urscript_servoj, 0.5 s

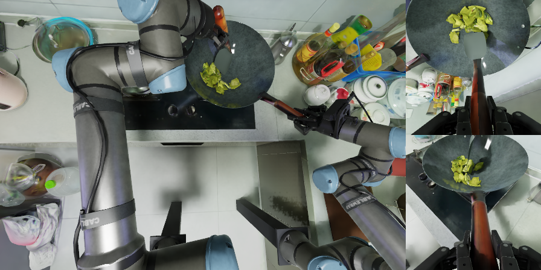R joints -78 -96 -118 -20 111 -25, 596 -211 219, 48 46 -74, 69 -73 -1, 37. L joints -81 -119 -62 -67 48 -120, 804 109 386, 39 -60 -70, 85 52 4, 29. Camera 421 221 848, 14 -10 -98, -2 -99 10
servoj([-1.3546, -1.6803, -2.0577, -0.3475, 1.9313, -0.4354]) # right
rq_move(147) # right
servoj([-1.4150, -2.0752, -1.0735, -1.1665, 0.8360, -2.1004]) # left
rq_move(171) # left

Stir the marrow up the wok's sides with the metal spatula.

rq_move(254) # right
servoj([-1.2351, -2.1712, -0.8189, -1.7532, 0.6700, -1.4128]) # left
rq_move(255) # left
